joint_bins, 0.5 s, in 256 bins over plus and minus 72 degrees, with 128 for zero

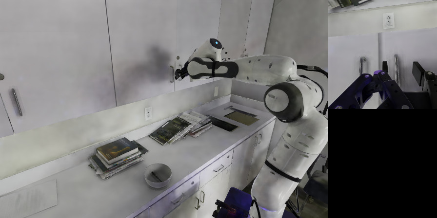R joints -10 -11 -17 -108 0 150 -5, 597 -321 601, 71 -32 -62, 42 91 1, 44. Camera 46 676 859, 52 -77 -38, -83 -56 0

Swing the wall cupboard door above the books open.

127 131 128 131 130 128 127 128
